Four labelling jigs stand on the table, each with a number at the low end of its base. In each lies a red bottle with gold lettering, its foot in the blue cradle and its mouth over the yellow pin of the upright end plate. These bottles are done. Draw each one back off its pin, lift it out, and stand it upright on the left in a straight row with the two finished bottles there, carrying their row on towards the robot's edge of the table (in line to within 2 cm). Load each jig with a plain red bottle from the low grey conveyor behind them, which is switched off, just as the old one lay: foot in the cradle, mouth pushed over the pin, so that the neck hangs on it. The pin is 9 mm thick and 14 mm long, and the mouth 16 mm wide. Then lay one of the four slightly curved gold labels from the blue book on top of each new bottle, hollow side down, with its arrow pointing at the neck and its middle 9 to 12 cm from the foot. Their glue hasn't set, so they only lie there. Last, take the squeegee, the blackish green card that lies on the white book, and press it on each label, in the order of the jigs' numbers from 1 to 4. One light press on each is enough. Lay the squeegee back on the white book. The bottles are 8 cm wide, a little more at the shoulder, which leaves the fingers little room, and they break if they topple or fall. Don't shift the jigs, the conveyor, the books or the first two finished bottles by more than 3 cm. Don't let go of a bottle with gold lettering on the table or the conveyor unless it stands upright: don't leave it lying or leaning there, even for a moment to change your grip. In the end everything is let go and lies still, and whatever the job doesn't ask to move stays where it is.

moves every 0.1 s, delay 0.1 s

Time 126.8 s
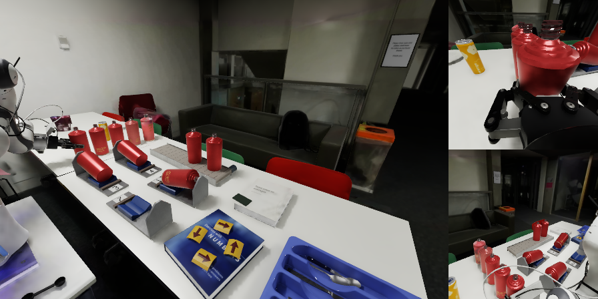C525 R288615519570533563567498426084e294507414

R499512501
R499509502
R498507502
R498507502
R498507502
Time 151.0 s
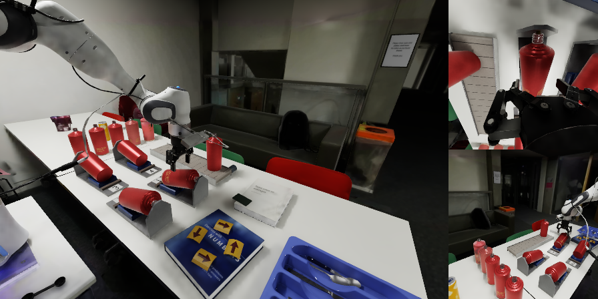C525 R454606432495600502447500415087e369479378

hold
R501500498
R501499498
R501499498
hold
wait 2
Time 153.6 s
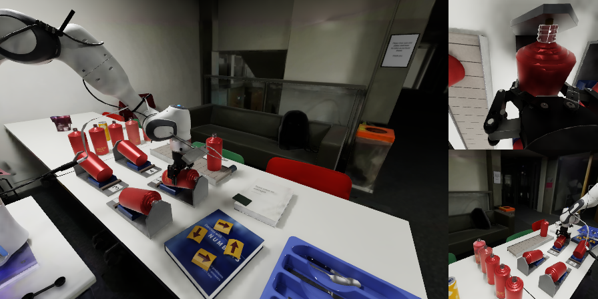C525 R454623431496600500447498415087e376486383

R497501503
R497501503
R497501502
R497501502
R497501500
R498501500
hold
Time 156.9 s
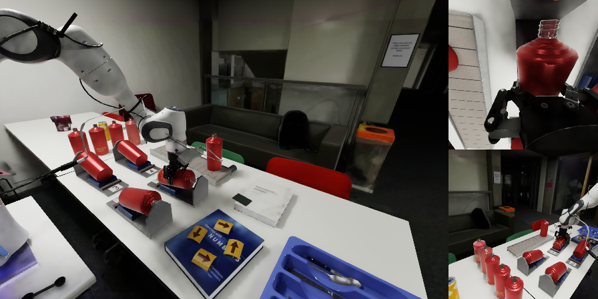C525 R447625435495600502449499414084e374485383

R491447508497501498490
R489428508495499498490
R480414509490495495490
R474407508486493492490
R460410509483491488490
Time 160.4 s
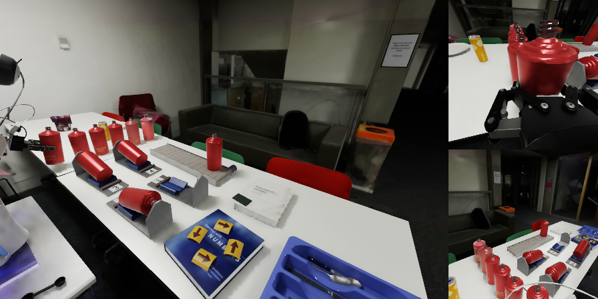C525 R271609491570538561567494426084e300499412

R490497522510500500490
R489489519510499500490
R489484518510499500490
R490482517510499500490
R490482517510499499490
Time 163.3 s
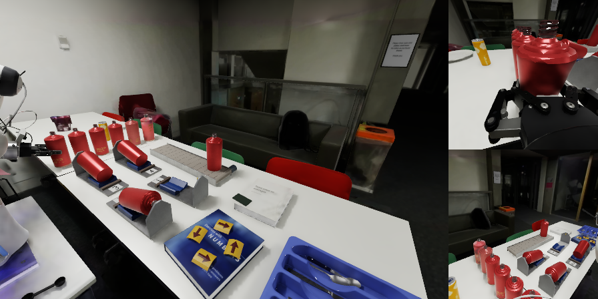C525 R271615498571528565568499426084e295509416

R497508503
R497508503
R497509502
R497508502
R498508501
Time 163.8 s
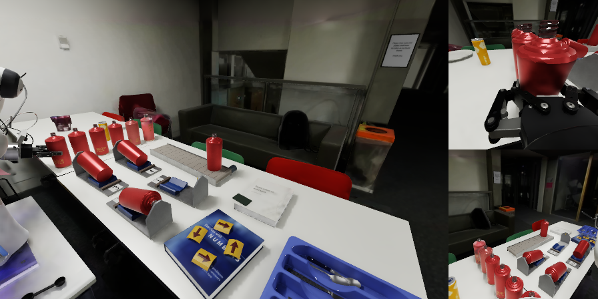C525 R271617499571527565568499426084e294510416

R498508501
R498508501
R498508501
R498508501
R498508501
R498508500
R500500500500500500490
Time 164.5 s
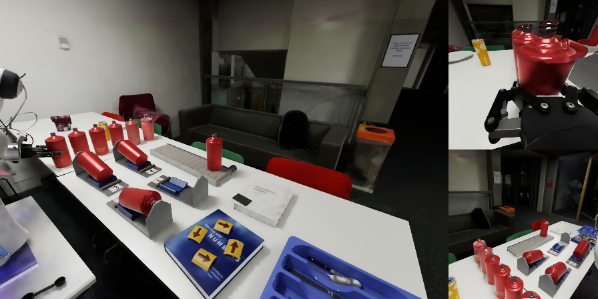C525 R270617499571526565567500426084e293511416

hold
hold
hold
R500500500500500500514
hold
hold
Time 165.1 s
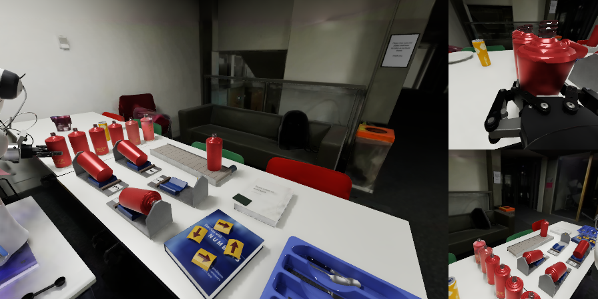C525 R270617499572526565567500426085e293511416

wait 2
R501501499
R501501499
R501501499
R501501499
R501501498
R499501496
R498500494
R495499491
R493497488
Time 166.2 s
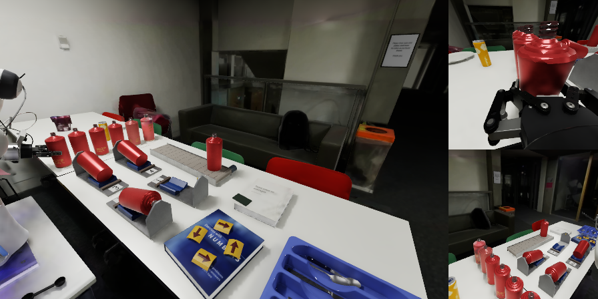C525 R270616499571525565568500426087e293511416

R489495483
R485493479
R476489469
R468485461
R464479454
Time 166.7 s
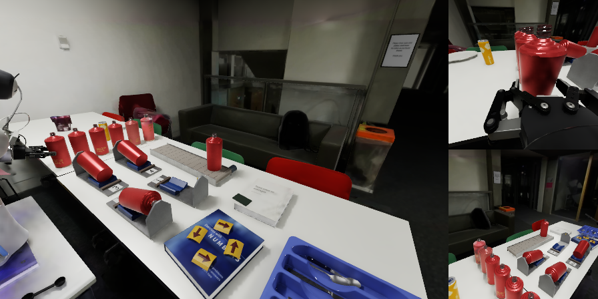C525 R264615494570525567569500427087e290511414

R464474451
R477466449
R491461449499503501500
R516454451499503501500
R537449452
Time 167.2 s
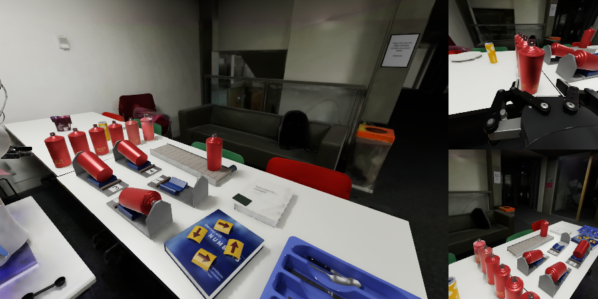C525 R250607477571525566568499427087e285506407

R560449460500504501500
R577450467500505501500
R593460480500507502500
R602470490499509503500
R609479498499510503500
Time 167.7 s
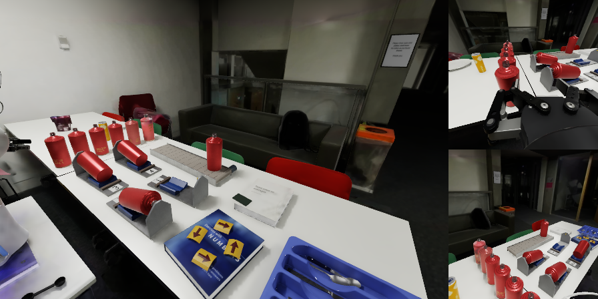C525 R266593466575524562564500423087e293490400

R611485501499512503500
R611490503499512503500
R609493503499513503500
R607494504499512503500
R604494505500512503500
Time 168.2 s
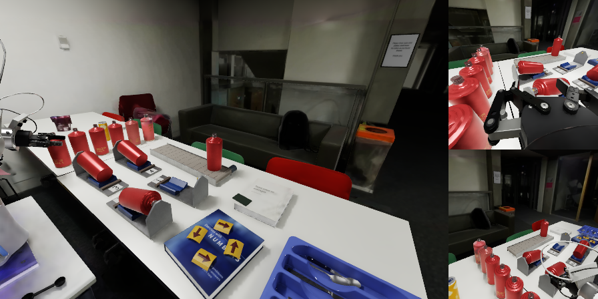C525 R310588469585526547548499412087e311476392

R603495507500511503500
R602496508500510503500
R601497509499510503500
R600497509499510503500
R599497509499511503500
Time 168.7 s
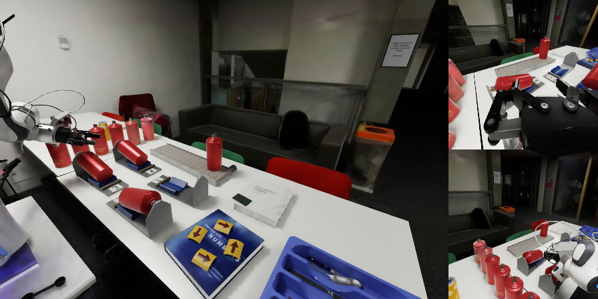C525 R350588472591527531532501405087e322472389

R598498510498511502500
R597498512498511502500
R597500516498511503500
R596504518498511503500
R596509519497511503500
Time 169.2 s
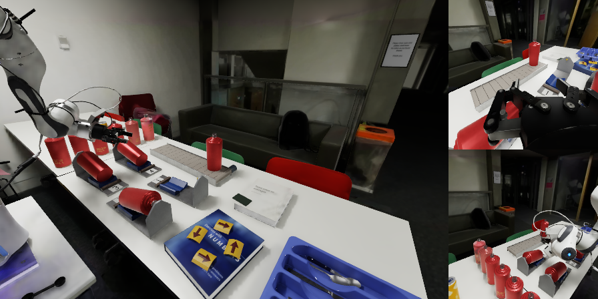C525 R390586473595528515515502401087e333473390

R595515520497511503500
R594520521497510503500
R593525523498510503500
R593528523498510503500
R593530523498510502500
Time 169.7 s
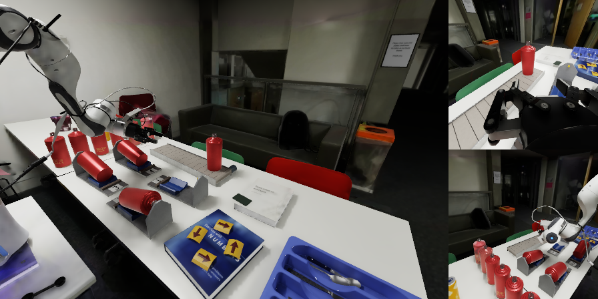C525 R426588476595530499499502400087e345480397

R592532524498510502500
R586532521498509503500
R581533519498508503500
R571532513499506504500
R562531509499504504500
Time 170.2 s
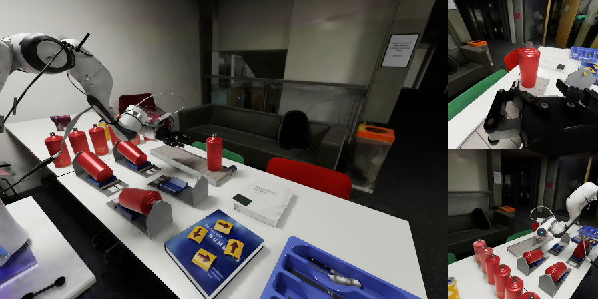C525 R459595479595530488487501401087e359494407

R546526506499503504500
R532521505499502504500
R518515505500501503500
R508511505500500503500
R504509503500500504500
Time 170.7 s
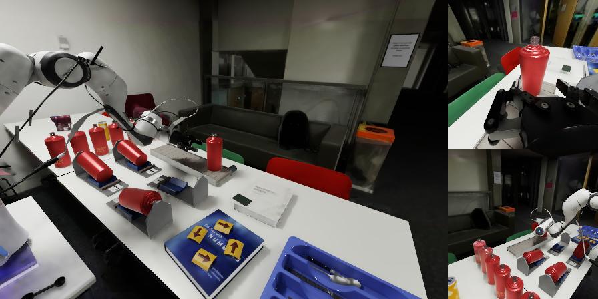C525 R473600480594530485484501401087e366504411

R503509502499500504500
R502508501499500504500
R502509500499500504500
R502508499500501503500
R502506499
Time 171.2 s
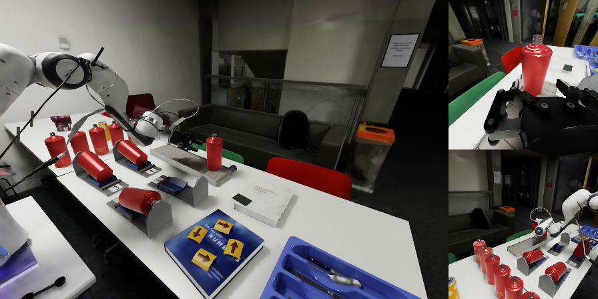C525 R474601481594531485485500401087e367505411

R501504499
R500502500
hold
hold
hold
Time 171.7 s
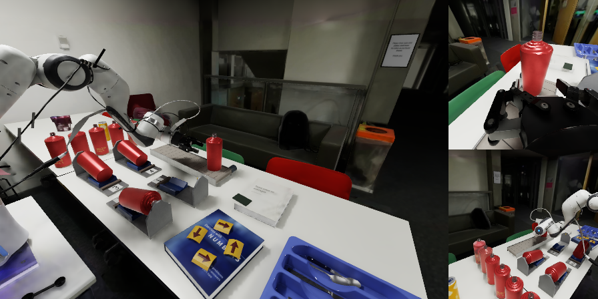C525 R474603480593533485484500401087e368506411

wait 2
R504500498
R508501498
R519504496
R528507496
R531509497
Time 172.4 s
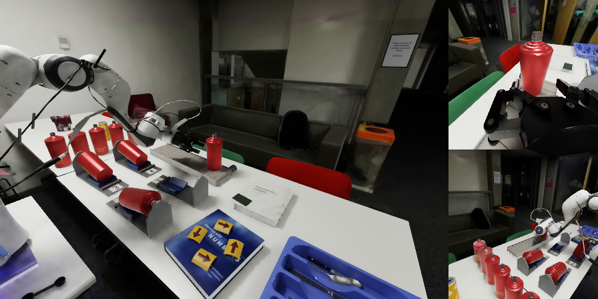C525 R476603479593533484483500401087e368506410

R532510498
R528509500
R524508503499498498500
R520506504499497498500
R518504505499497498500
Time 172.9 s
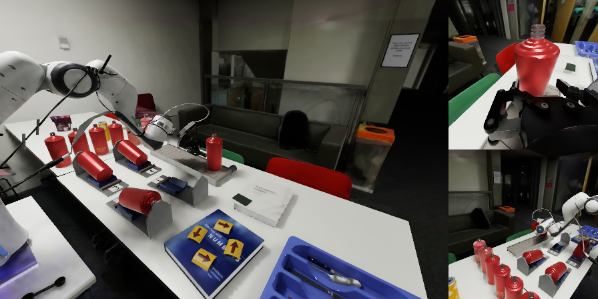C525 R486606476592535483481500402087e374511410

R517503504499497497500
R517503503499497497500
R517503502499498497500
R518504501499498497500
R516504501499498498500
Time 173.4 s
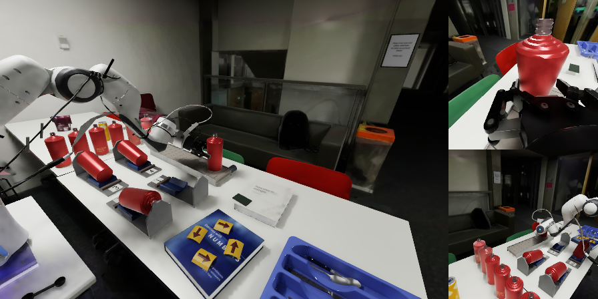C525 R491608476592535483482500402087e376515410

R515503501499497498500
R511502501499497498500
R508501501499498498500
R505500502499498497500
R504500502499498497500
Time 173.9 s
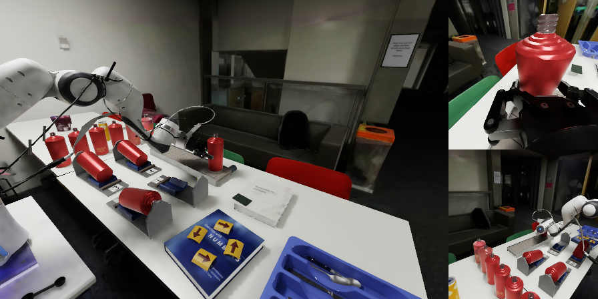C525 R494609476592535483482500402087e377517410

R503499502499498497500
R503498502499498497500
R503498502499498498500
R502498502
R500499502
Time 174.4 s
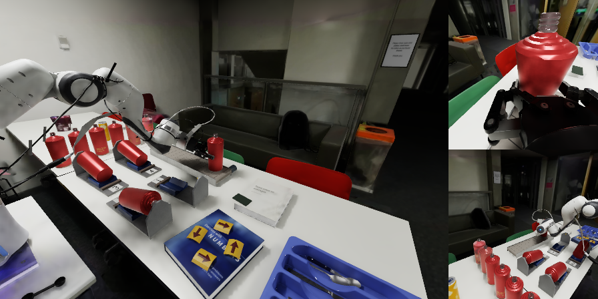C525 R495609476593533484483499401087e377518410

R499499502
R499500502
hold
hold
hold
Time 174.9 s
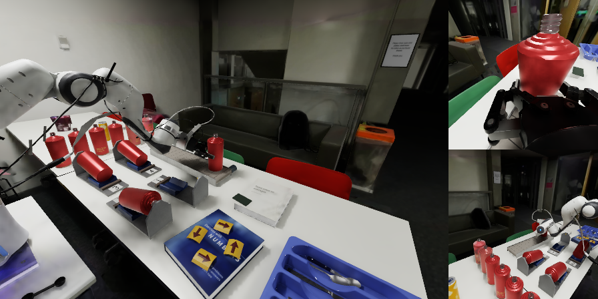C525 R495609477593533484484499401087e377518410

hold
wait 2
R501500499
R502500499
R504500499
R505500499
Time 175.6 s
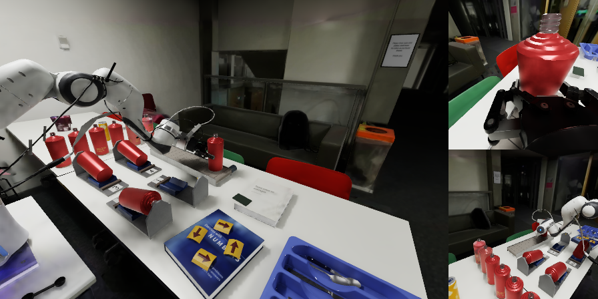C525 R495609476593533484484499401087e377518410

R504500499
R503500499
R502501499
hold
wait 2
R501500499500500500460
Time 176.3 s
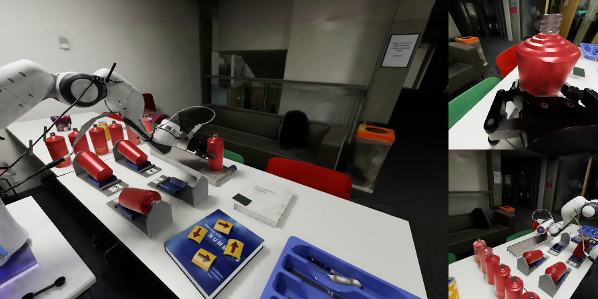C525 R496609476593532485484500401087e377519410

R501500500500500500460
R500500500500500500460
R500500500500500500460
R500500500500500500460
R500500500500500500460
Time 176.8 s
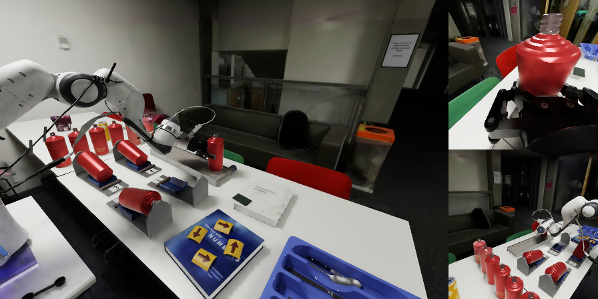C525 R496609476593532485484500401084e377518410

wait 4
R499495500
R498490500
R489476500500500501490
R481462500500501502490
R467448495500503506490
R454437489500505511490
R443435476499509519490
R436437463499511524490
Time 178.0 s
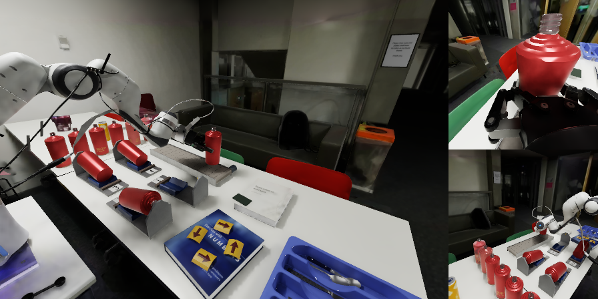C525 R491599479591538484483502402084e375510407

R431443451499513531490
R429450442499514536490
R429458439501514540490
R429464439504513541490
R431473443508511541490
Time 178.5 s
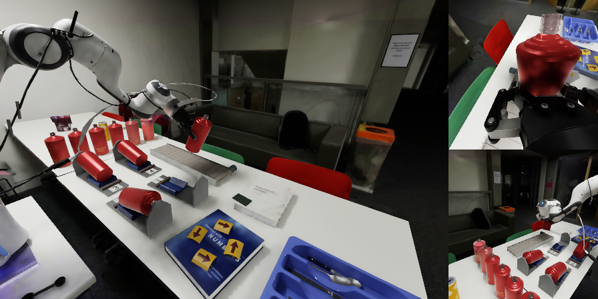C525 R471581469565572475466497406084e368488394

R432479447511510540490
R435491452513509538490
R437500456515508535490
R440515462515507530490
R442525466515506526490
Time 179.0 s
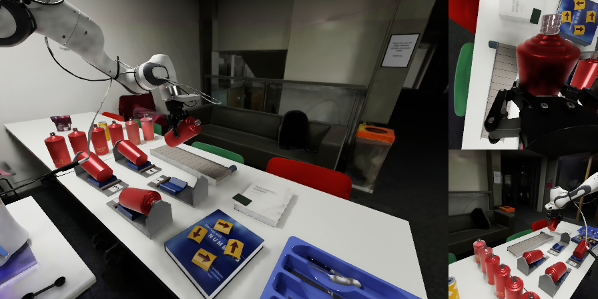C525 R453576455521597486455497411084e364476379

R449536472513506521490
R455542475511505517490
R464548479508504511490
R472552481506504507490
R481552484504503505490
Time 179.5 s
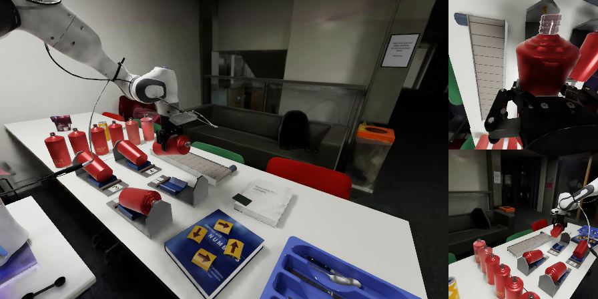C525 R441592446499600500449499414084e363474374

R489552486503502504490
R498548486502501503490
R505544486
R509536486
R510530487
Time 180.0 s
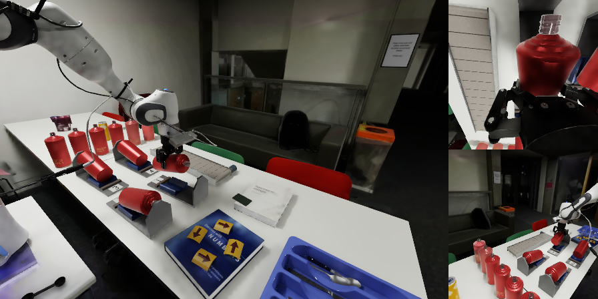C525 R440609443496600503447501415084e370478375

R510522489
R510516491
R508510493
R506507494
R503503495
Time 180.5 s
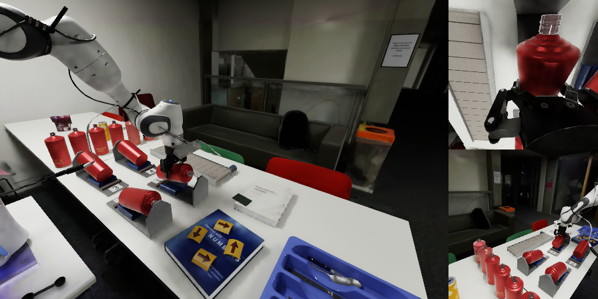C525 R445620439495600504446501416084e376483376

R500501496
R499499496
R498499496
R498498496
R497499496
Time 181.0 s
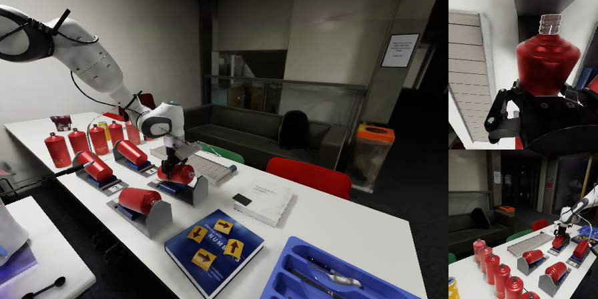C525 R446620439496600504446501416084e377484376

R497499496
R497498497
R496498498
R496498498
R496498498
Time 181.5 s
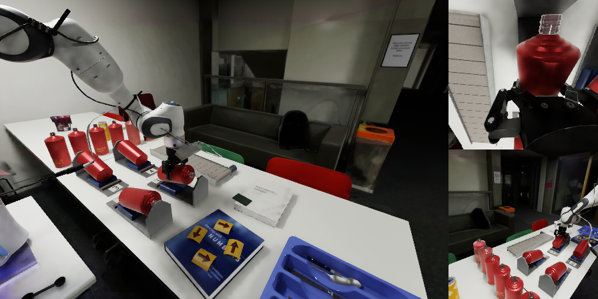C525 R446621438496600504447501415084e377484376

R496498498
R497497498
R497497498
R497497498
R497498498
R498499499
